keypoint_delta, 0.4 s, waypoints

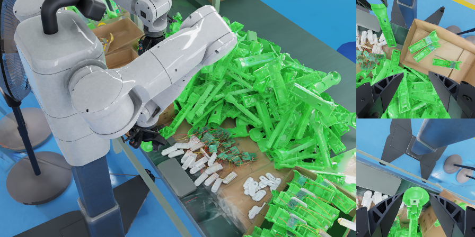R -102 1044 901, -4 98 19, -85 -13 51, 53. L -77 919 1145, 0 100 0, -78 0 63, 68. Camera 1141, 0 71 70, 100 0 0

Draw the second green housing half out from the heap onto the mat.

R528457492474492536543502494 L499500500495500502503501496
